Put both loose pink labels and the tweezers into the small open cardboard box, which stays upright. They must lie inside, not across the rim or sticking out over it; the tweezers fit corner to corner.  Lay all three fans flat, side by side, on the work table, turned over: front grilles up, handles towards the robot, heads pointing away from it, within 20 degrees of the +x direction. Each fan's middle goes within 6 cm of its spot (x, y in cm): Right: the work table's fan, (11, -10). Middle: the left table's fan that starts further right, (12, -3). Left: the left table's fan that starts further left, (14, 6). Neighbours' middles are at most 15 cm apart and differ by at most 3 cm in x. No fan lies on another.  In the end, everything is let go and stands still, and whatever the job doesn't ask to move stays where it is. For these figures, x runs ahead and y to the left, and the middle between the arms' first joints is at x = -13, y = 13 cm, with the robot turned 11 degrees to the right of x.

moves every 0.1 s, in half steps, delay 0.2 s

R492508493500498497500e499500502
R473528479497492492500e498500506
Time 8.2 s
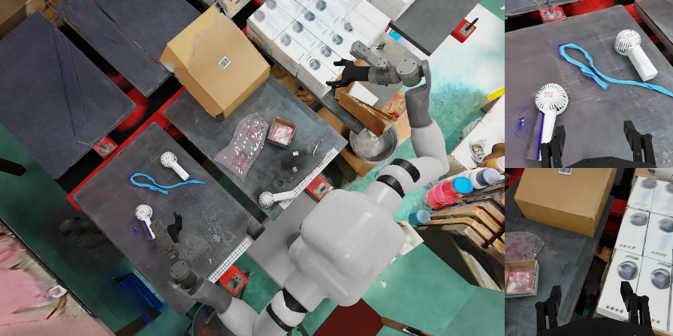C578 R569773391425557532538498592072e650776309 L420811270460559570587499550073e505796177

R446552455495484485500e495498512
R427572431494476479500e495498517
R417588409494470473500e493496520
R419596389494466471500e492496525
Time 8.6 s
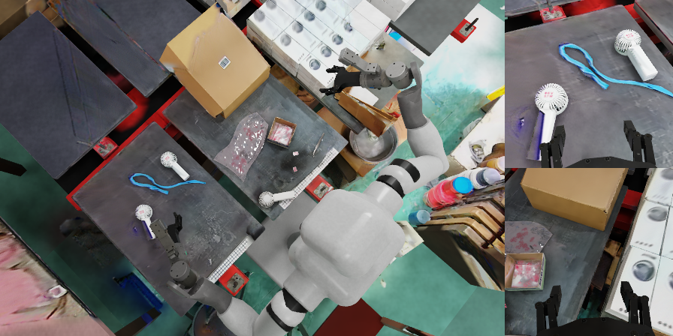C578 R562781385428564525531498595072e650776311 L420811270460559570587499550073e505796177

R427594374494462471500e492496525
R440590368495460472500e492494525
R454582367496462475500e492494522
R470570373499466477500e494494519
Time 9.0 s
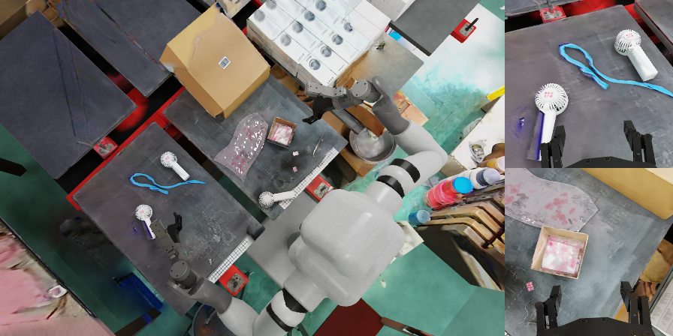C578 R549798366437577509511497599072e649775314 L420811270460559570587499550073e505796177

R483554392499470483500e495496514
R493538417498478487500e495496512
R497522449499486492500e498498509
R497508479500494497500e499498504
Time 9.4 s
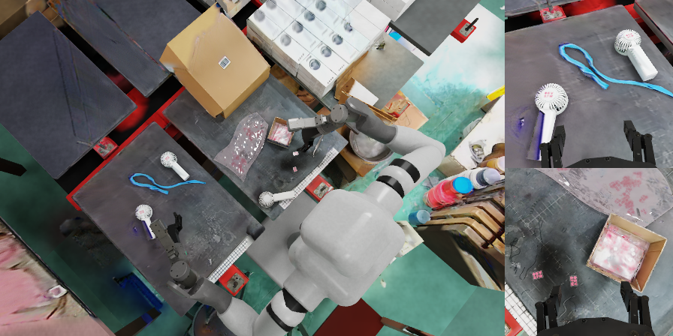C578 R542814340451587493485499599072e647774318 L420811270460559570587499550073e505796177

R500500494
hold
hold
hold
